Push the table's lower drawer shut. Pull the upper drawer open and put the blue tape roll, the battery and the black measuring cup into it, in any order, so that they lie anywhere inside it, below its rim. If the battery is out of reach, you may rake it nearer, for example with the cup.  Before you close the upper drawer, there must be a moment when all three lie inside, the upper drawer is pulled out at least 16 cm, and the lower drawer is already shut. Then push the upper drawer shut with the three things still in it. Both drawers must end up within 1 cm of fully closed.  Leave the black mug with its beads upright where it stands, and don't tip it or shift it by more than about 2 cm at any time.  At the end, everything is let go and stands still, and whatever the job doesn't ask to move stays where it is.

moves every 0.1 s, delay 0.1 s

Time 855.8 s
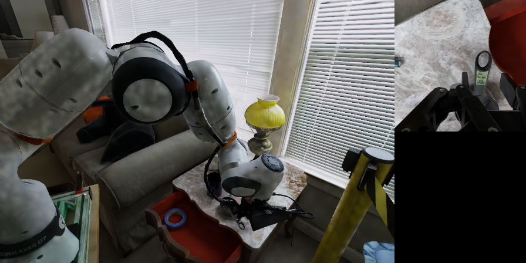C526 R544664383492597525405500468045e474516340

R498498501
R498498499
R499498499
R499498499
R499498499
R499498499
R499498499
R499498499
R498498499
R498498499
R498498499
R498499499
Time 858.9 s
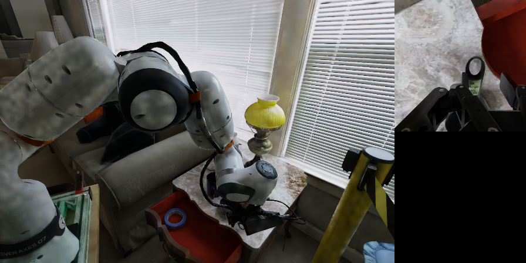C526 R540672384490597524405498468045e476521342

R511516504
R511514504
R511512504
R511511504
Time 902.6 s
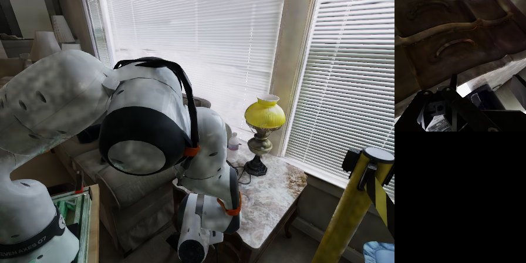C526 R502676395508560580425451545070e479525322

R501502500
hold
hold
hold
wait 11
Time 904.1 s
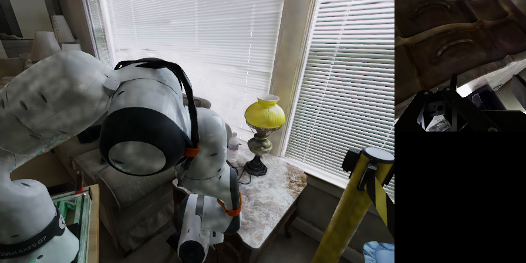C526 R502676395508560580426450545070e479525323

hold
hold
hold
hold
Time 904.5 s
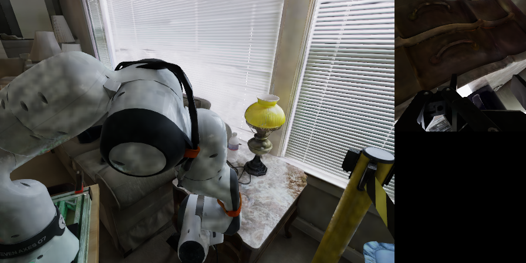C526 R502676395508560580426450545070e479526322

hold
hold
hold
hold
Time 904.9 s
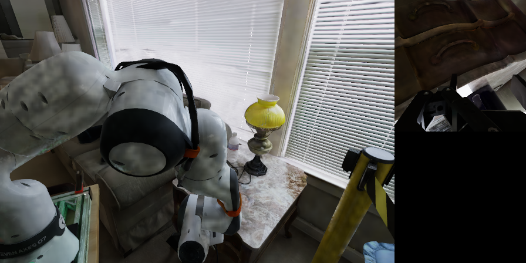C526 R502676395508560580426450545070e479526322

done
